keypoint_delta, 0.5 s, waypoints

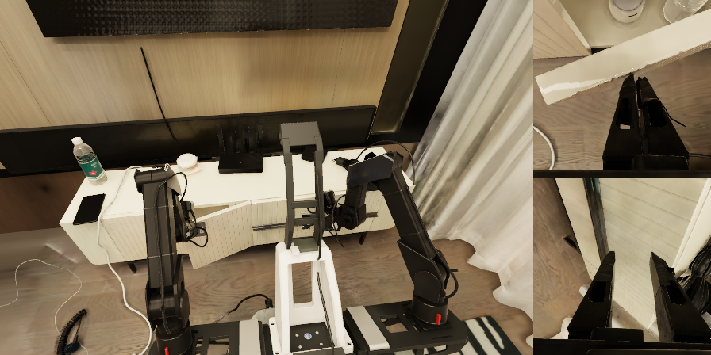R 240 785 691, 10 65 76, -7 -75 65, 25. L -272 808 627, -1 77 64, 99 -6 9, 0. Camera 1066, 0 65 76, 100 0 0

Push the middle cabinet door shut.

R439630541566480497565486491 L462496553482472528473470525
